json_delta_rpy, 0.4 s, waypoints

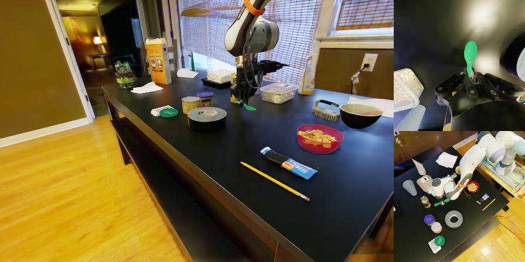R 683 -144 39, 1 -1 -100, 32 95 -1, 17. Camera 170 513 330, 71 -53 -45, -62 -78 -7

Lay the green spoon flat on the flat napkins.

{"arm": {"position": {"x": -91.6, "y": -86.7, "z": 73.1}, "rotation": {"roll": 0.5, "pitch": 0.9, "yaw": -8.4}, "grip": 0.00}}
